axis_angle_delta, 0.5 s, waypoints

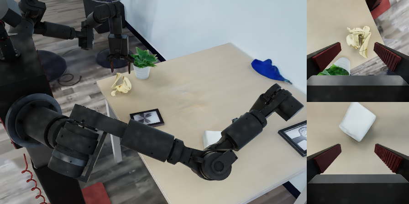R 619 -407 105, 0 24 -97, 100 3 0, 86. L 403 261 125, 0 0 -100, -83 56 1, 86. Camera -9 -903 985, 35 66 -66, 89 -46 0

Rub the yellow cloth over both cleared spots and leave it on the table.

right position: 0.0 0.0 0.0
left position: 0.2 -0.8 -0.3; rotation: -0.01 -0.02 -1.00 2.2; gripper: 8.5
